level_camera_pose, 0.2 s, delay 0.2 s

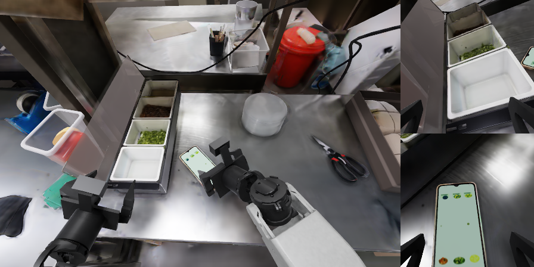R 22 456 218, -47 60 65, 82 2 58, 89. L -217 381 146, 5 36 93, 93 32 -17, 89. Camera 526, -3 81 59, 100 3 0
R506614305453560565582502558089 L446595287505536593593532483089

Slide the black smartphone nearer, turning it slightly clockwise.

R502619305452566558577500563089 L445595287505536593593532483089
